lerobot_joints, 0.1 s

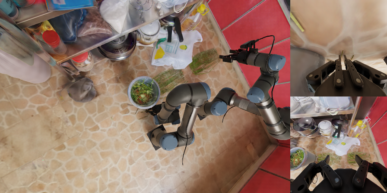R joints -73 -53 -111 -76 81 15, 374 -316 582, 51 0 -86, -2 -100 -1, 88. L joints -112 -140 -156 19 130 -283, 226 201 21, 15 63 -76, -97 22 -1, 12. Camera 415 509 1404, -4 -25 -97, -47 -85 24
{"right_j1.pos": -72.5, "right_j2.pos": -53.1, "right_j3.pos": -111.4, "right_j4.pos": -75.8, "right_j5.pos": 81.3, "right_j6.pos": 15.5, "right_grip.pos": 100, "left_j1.pos": -111.8, "left_j2.pos": -140.3, "left_j3.pos": -155.6, "left_j4.pos": 19.0, "left_j5.pos": 129.5, "left_j6.pos": -282.5, "left_grip.pos": 14}

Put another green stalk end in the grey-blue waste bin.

{"right_j1.pos": -72.5, "right_j2.pos": -53.1, "right_j3.pos": -111.4, "right_j4.pos": -75.8, "right_j5.pos": 81.3, "right_j6.pos": 15.5, "right_grip.pos": 100, "left_j1.pos": -107.7, "left_j2.pos": -144.5, "left_j3.pos": -156.5, "left_j4.pos": 27.2, "left_j5.pos": 130.0, "left_j6.pos": -277.3, "left_grip.pos": 14}
